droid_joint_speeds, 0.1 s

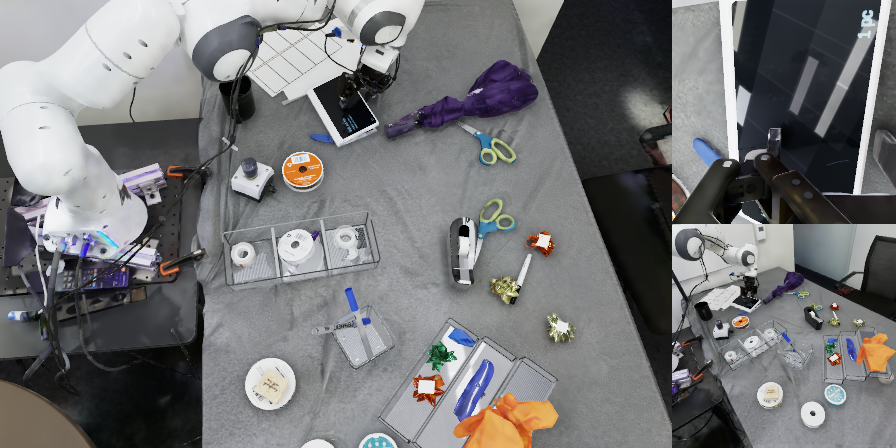R joints 22 60 10 -69 -6 107 99, 563 326 22, -34 -13 -93, 86 34 -37, 70. Camera 453 -558 1071, 3 45 -89, 100 -7 0

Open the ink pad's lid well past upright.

[0.01, 0.00, 0.00, 0.06, -0.01, -0.08, 0.00, 0.44]
